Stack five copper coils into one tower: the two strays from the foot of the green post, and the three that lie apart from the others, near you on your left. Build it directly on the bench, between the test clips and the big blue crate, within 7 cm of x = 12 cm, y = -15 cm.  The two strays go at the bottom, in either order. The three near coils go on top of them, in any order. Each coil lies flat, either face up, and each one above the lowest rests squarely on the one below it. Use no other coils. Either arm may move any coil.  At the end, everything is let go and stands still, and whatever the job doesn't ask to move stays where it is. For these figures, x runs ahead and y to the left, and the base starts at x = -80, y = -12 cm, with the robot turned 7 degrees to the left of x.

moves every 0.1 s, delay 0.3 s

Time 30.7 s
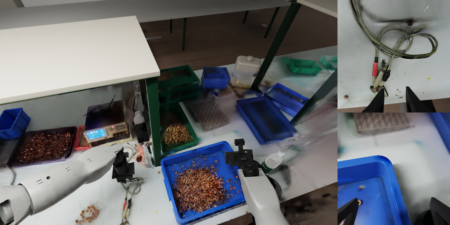C549 R591708363508562578599486501089e579652214 L449716324511597479598494520025e390610257 E500549

B520499491
B520499491
B520499491
B521499491
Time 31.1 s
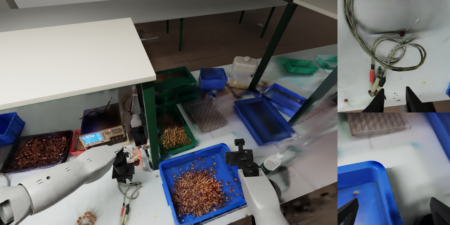C549 R591710361509562578599486501089e578654213 L448718322511597479598494520025e389612256 E500549

B521498491
B516499494
B511499497
B506499499
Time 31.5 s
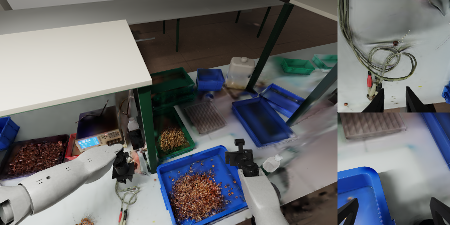C549 R593708363508562578599486501089e580652215 L450716324511597479598494520025e391610257 E500549

hold
hold
hold
L500509500498500500500
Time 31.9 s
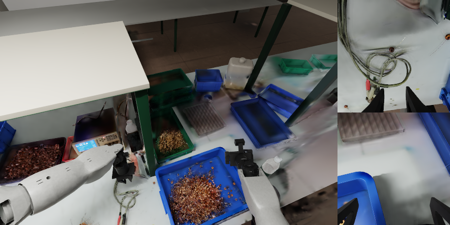C548 R590708363509562578599486500089e576652215 L447716325510597479598494519025e388610259 E500549

L500517500496500500500
L500524500495500500500
L506524499495501498500e516505516
L506524500495501498500e516504518
L501520504496501500500
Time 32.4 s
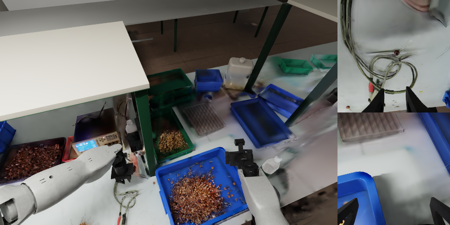C548 R590708363509562578599486500089e576652215 L445721326510596475598495520025e390612261 E500549

L502509509
L504510504499500499500
L503514500
L501515500498500500500e510504508
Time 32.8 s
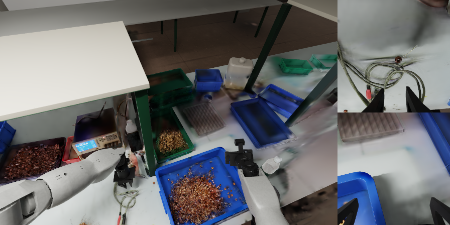C548 R590708363509562578599486500089e576652215 L446729325510595469598496520025e396614265 E500549

L502511498e507501508
L501508499
L502505504
L501506503
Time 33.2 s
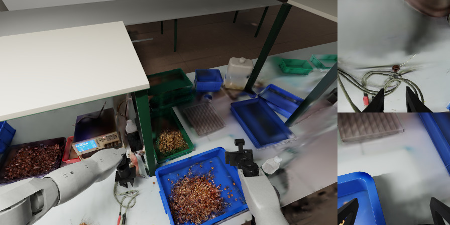C548 R590708363509562578599486500089e576652215 L446734324511594468598495520025e399615267 E500549

L502508500
L502509499
L502507499
L501504499
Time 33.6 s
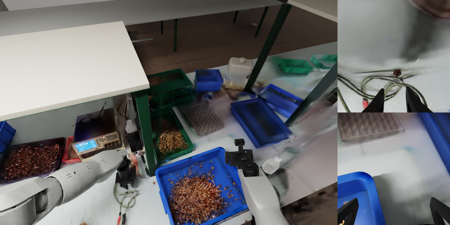C548 R590708363509562578599486500089e576652215 L446736325512594468598495520025e401616268 E500549

L501502499
hold
L500502499
hold
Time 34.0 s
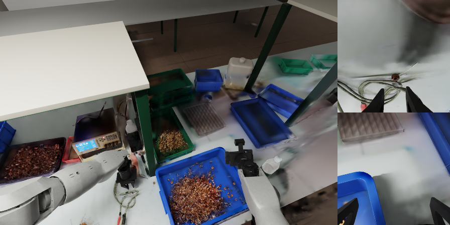C548 R590708363509562578599486500089e576652215 L447737325512594468598495520025e403617268 E500549

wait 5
L501504498
L502508496498501500500
L502510494
L504509495498500500500
L502506496
L501506496
L501506496
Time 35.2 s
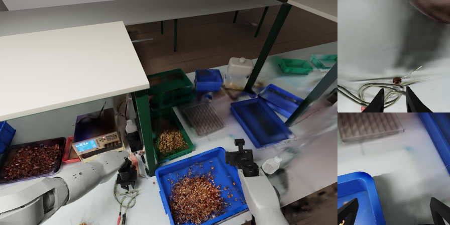C548 R590708363509562578599486500089e576652215 L447740323511593466598495519025e404618268 E500549

L501507496
L501506496
L502504498
L501503499
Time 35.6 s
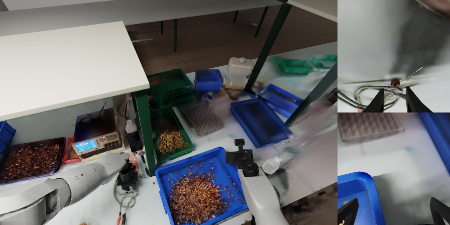C548 R590708363509562578599486500089e576652215 L448742322512593465598495519025e405619268 E500549

L500502500
hold
hold
hold
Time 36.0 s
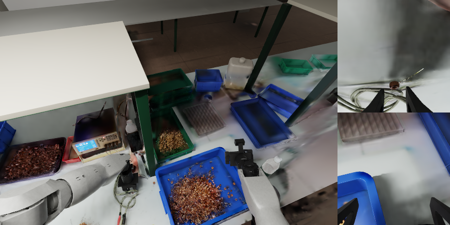C548 R590708363509562578599486500089e576652215 L448743321512593465598495519025e406620268 E500549

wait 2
L500503500500500499500
L500505499
L499506498
L501506497
L502505497
L502503498
L501503499
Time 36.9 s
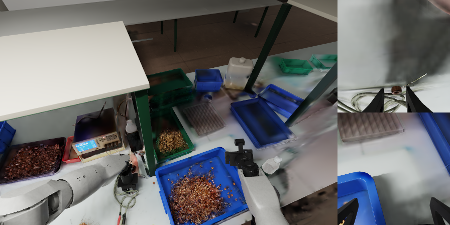C548 R590708363509562578599486500089e576652215 L448744321512593466598494520025e406620268 E500549

L501503499
L501503499
L501503499
L501503499
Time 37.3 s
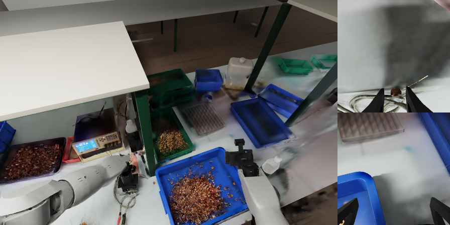C548 R590708363509562578599486500089e576652215 L448745321513593465598494519025e407621268 E500549

L501503499
L501503499
L501503499
L501503499
L501503499
L501503499
L501503499
L501503499
L501503499
L501503499
L501503499
L501503499
L501501498
L502499498
L501500498
L501501497
L501502498
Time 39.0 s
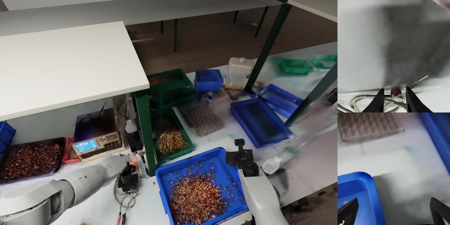C548 R590708363509562578599486500089e576652215 L448745321512593465598494519025e407621268 E500549

L501503498
L501503498
L500503497
L500503497499500500475
L500503497499500500475
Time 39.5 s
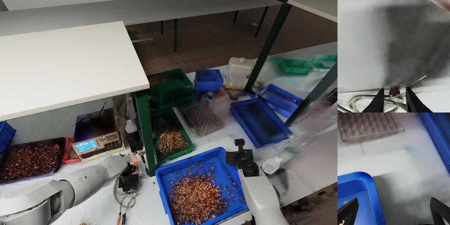C548 R590708363509562578599486500089e576652215 L448745321512593465598494519025e407621268 E500549

L502503498500500499489
L503503497500500500490
L503503497500500500490
L502503497499500500490
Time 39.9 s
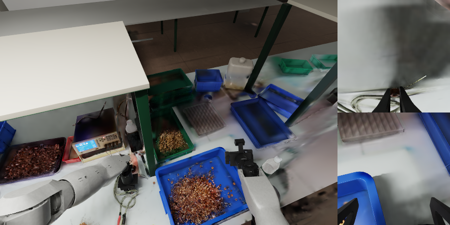C548 R590708363509562578599486500089e576652215 L448745321512593465598495519011e407621268 E500549

L502503497
L502503497
L502502497
L502503497
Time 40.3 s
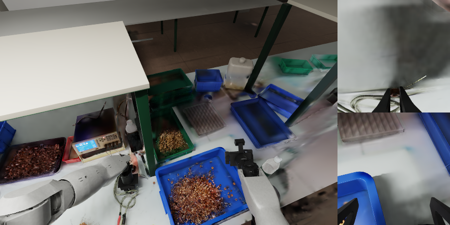C548 R590708363509562578599486500089e576652215 L448745321512593465598495518011e407621268 E500549

L502503497
L502502497
L502502497
L501502497
L501503497
L501503498
L502502497
L502502497
L502503497
L501503497
L502502497
L501501500
L500500502
L500496503
L500493504
L498481508
L497471511
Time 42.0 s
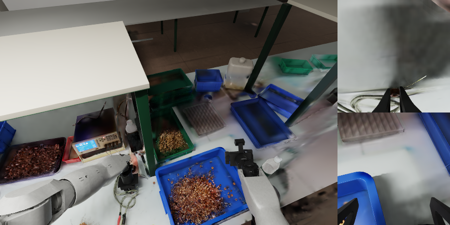C548 R590708363509562578599486500089e576652215 L448745321512593464598495519011e408621268 E500549

L494464513503499500490
L491460516506499501490
L491459510507500501490
L493460506507500501490
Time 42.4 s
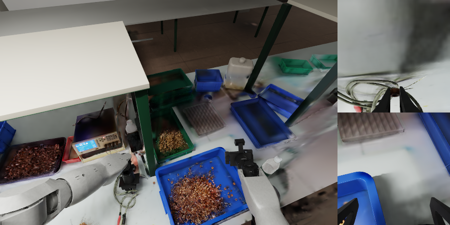C548 R590708363509562578599486500089e576652215 L450739320512592463598495518011e404618268 E500549

L494461505506499501490
L494463505506499501490
L495480500
L495495495
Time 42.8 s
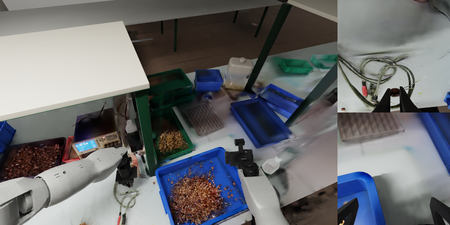C548 R590708363509562578599486500089e576652215 L448721325510596473598495518011e392611265 E500549

L494500499
L497499502
L497498503
L498498503
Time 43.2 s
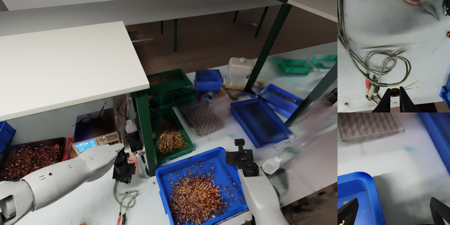C548 R590708363509562578599486500089e576652215 L448716325510597476598494519011e388609262 E500549

L498499502
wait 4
B496499503
B491499506
B486499507
B482499509
B480500509
B480500509
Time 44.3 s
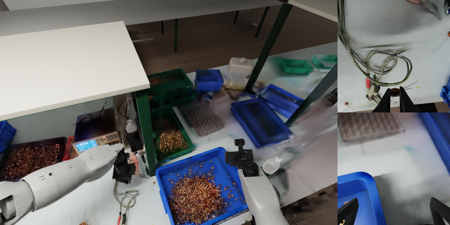C548 R589708363509562578599486500089e576652214 L447716324510597476598494519011e388609260 E500549

B480501509
B480501509
B480501509
B480501509
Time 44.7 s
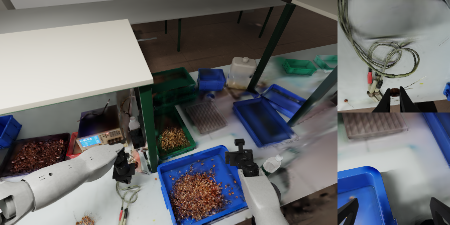C549 R592708362508562578599486502089e580652213 L450716321511597476598494520011e392609257 E500549

B480501509
B480501509
B480501509
B479501509
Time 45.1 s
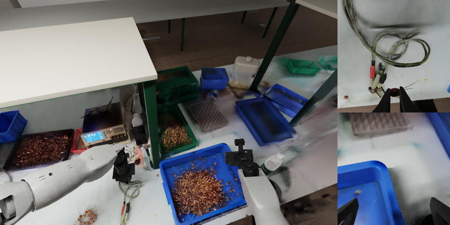C549 R590710360508562578599486501089e578654211 L448719319510597476598494520011e389611256 E500549

B479501509
B479501509
B479501509
B480501508
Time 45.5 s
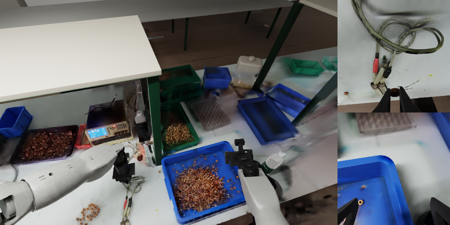C549 R590708361508562578599486502089e579652213 L449717321511597476598494520011e390609257 E500549

B480501509
B480501509
B480501509
B480501509
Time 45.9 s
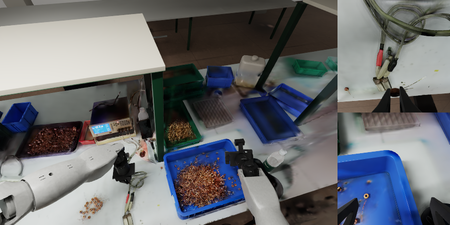C549 R591708361509562578599486501089e578652213 L449716322510597476598494519011e390609258 E500549

B480501509
B480501509
B480501509
B479501509
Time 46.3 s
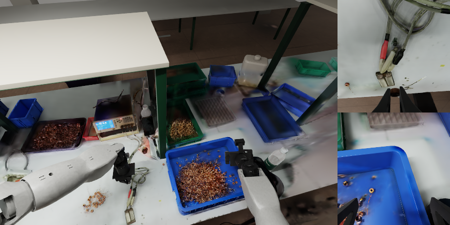C549 R589711357509562578599486501089e576655208 L447719317510597476598494519011e388612254 E500549

B479501509
B479501509
B480501509
B480501509
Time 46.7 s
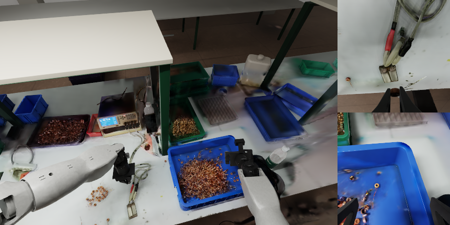C549 R595709360508562578599486501089e583653212 L453718320511597476598494520011e395610256 E500549

B480501509
B480501509
B480501509
B480502509
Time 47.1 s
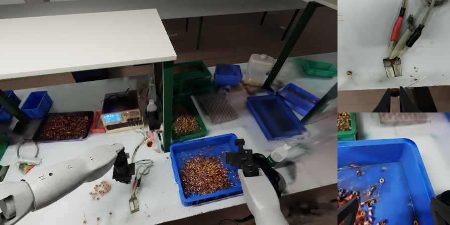C549 R591711363507562578599486502089e581655214 L450719321511597476598494521011e392612256 E500549

B480502509
B480502509
B480501509
B479501509
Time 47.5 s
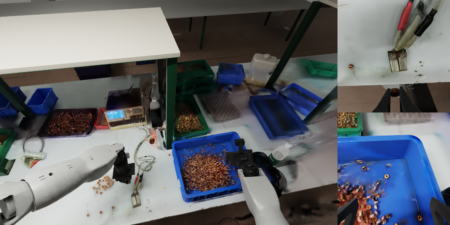C549 R594708360508562578599486501089e582651212 L453716320510597476598494520011e394608256 E500549

B479501509
B484501506
B490501503
B495501501
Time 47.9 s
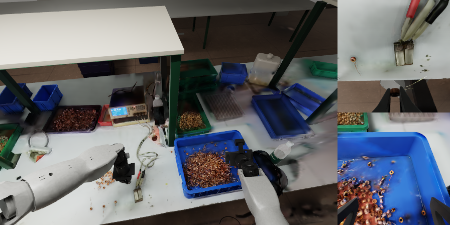C549 R588711363508562578599486502089e577655214 L447719322511597476598494520011e388612258 E500549

hold
hold
hold
L514505504499501500490
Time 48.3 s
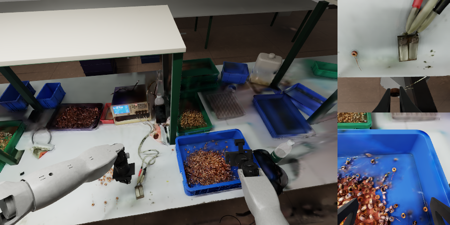C549 R590709361509562578599486500089e576653213 L448718323510597476598494518011e389611261 E500549

L528508507498502499490
L541511508498503498490
L547513503497504498490
L538512503498503499490
L533510507498502500490
L534509511498502500490
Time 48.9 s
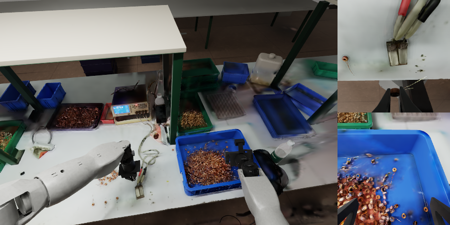C549 R590709361509562578599486500089e576653213 L459720326510596474599494516011e397615264 E500549

L530505512498502500490
R499498501 L536507510499503499490
L536512508498503499490
L531514506498503500490
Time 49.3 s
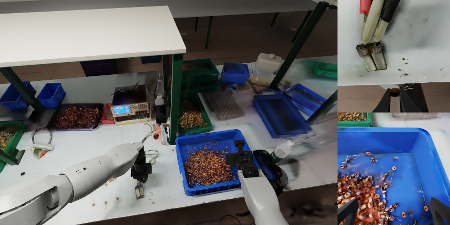C549 R590711361509563577599486500089e576653213 L469727328509595470599495513011e409621269 E500549

L527517506499503500490
L523519505499502500490e533503514
L518517505499502500490e531501513
L516511507
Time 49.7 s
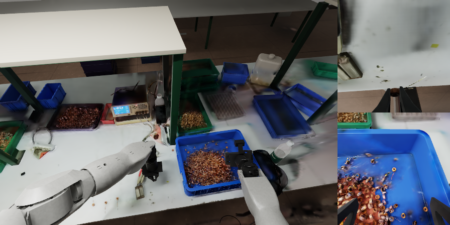C549 R590711361509562578599486500089e576653213 L482733330509594467599494509011e422624274 E500549

L510504508
L507504504500501500490
L506506503
L504508503499501501490
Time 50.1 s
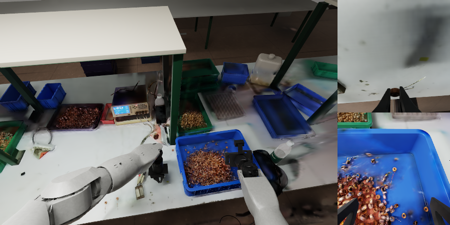C549 R590711361509562578599486500089e575653213 L487739331508594466600494508011e431626277 E500549

L508506501
L509505502
L506504503500501499490
L505505502
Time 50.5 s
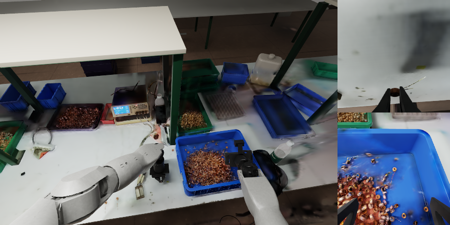C549 R590711361509562578599486500089e575653213 L488742332507593464600495507011e437626278 E500549

L503502505
L504498506
L504497504
L501499501
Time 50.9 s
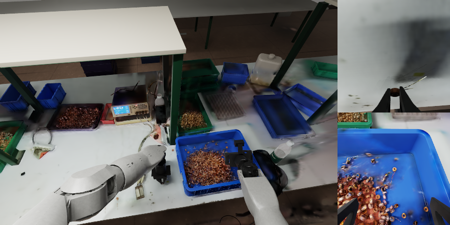C549 R590711361509562578599486500089e575653213 L490745331507593464600495506011e440626280 E500549

hold
hold
L502498501
L502498501
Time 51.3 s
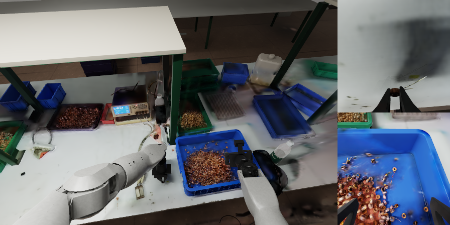C549 R590711361509562578599486500089e575653213 L490745332507593464600494506011e441625281 E500549

L501498500
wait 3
L499502501500501500509
L499505501
L499504504e508500501
L503502504e507501499
L501505502e508501500
R501502499 L501506499e509500499
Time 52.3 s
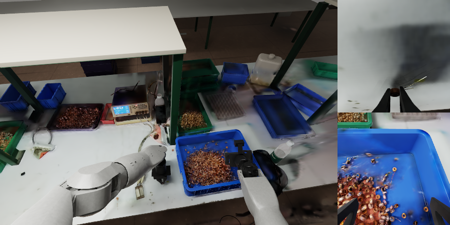C549 R590711361509562578599486500089e575653213 L489746331507593464600495505011e442625282 E500549

L502504500e509500499
L502503499e508500498
L501503500e507500498
L500502500e507499498
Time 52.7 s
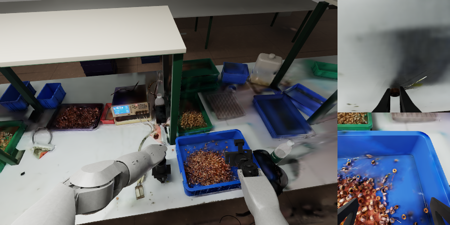C549 R590710361509562578599486500089e575653213 L490747332507593464600494505011e444624283 E500549

Le506500498
Le505500497
L500502499e505500498
L499502500e505500498
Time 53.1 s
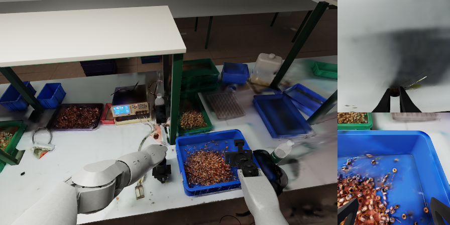C549 R590710361509562578599486500089e575653213 L491747333508593464600493505011e445624283 E500549

Le505500498
Le505500497
Le505500497
Le505500497
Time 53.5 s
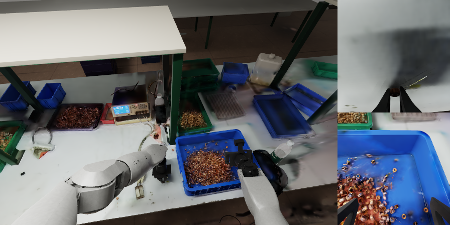C549 R590710361509562578599486500089e575653213 L490747332507593464600494505011e445624283 E500549

L500501500501500500523
L500501500501499500523
L499501500500500501513
hold
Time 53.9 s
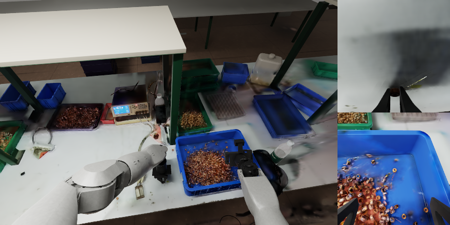C549 R590710361509562578599486500089e575653213 L490747333508593464600494505016e445624283 E500549

hold
hold
L500502499
L500489500
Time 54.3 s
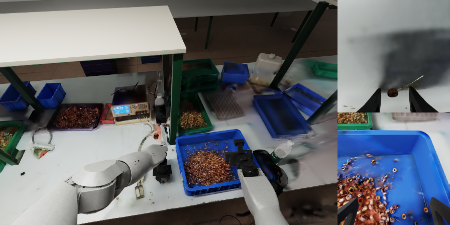C549 R590710361509562578599486500089e575653213 L491747333508593465600494505033e444624283 E500549

L500476500501500500500
L502476504508501497500
L493486505514502499500
L489492503516503500500e460503482
L494491501516503499500e466506479
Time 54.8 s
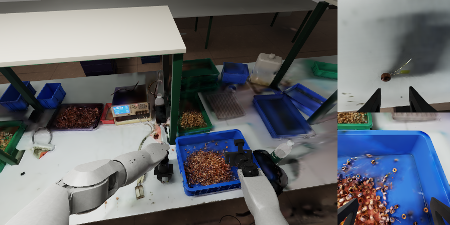C549 R590710361509562578599486500089e575653213 L494739334508595469600492504033e436623282 E500549

L498493498515503498500
L498494497514504499500
L498491504515504499500
L499490507516504499500
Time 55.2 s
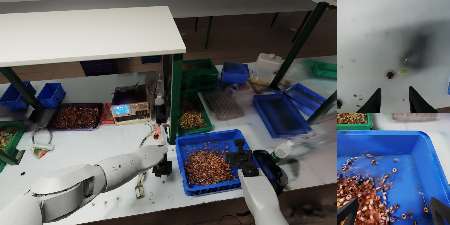C549 R590710361509562578599486500089e575653213 L492735336508599492600492497033e422622277 E500549

L499490508516503499500
L499491508515503499500e484503486
L499491508515504499500e486505485
L500494505515503498500
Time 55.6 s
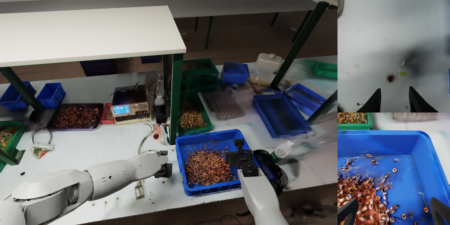C549 R590710361509562578599486500089e575653213 L492731339509598515599493490033e414621274 E500549

L500496504515503499500
L500495507515503499500
L501494510516504499500
L501494510516504499500e495507487
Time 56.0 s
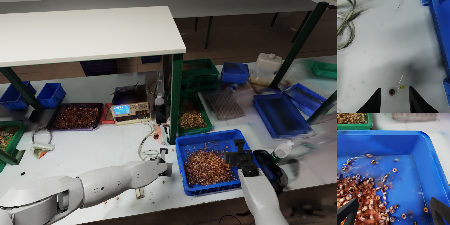C549 R590710361509562578599486500089e575653213 L492727343511592537598494484033e410621270 E500549

L501495510515503499500e497510485
L501498505514503498500
L501501500508503499500
L499500503507502500500
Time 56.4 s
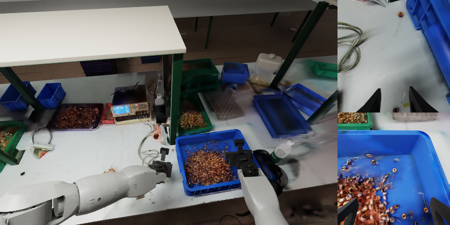C549 R590710361509562578599486500089e575653213 L493724348515582555597497478033e408622267 E500549

L500497507509502500500
L501496508510502499500e501507492
L501498505506501499500e501507492
L500502501505501499500
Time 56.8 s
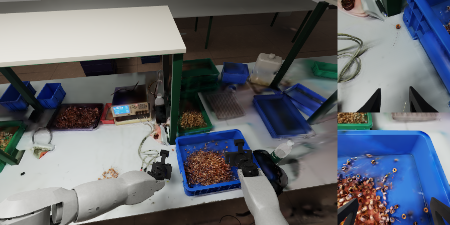C549 R590710361509562578599486500089e575653213 L493723349518574565597499474033e407624264 E500549

L501501502508502500500
L501499505509502500500
L500500504505501500500
hold
